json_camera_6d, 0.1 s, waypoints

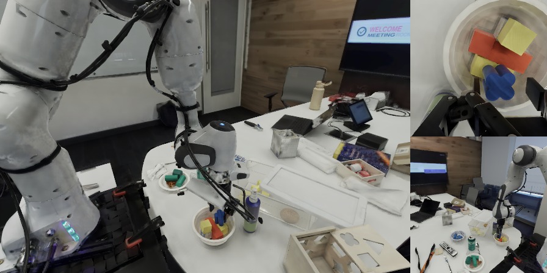R 49 273 708, 1 89 46, -78 -28 55, 58. Camera 652, -2 -89 -46
{"arm": {"position": [0.049, 0.273, 0.708], "rotation": [-0.621, 0.362, -0.695, -0.784, -0.279, 0.555], "gripper": 0.058}}

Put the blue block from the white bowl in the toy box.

{"arm": {"position": [0.054, 0.279, 0.711], "rotation": [-0.621, 0.368, -0.692, -0.783, -0.274, 0.558], "gripper": 0.058}}
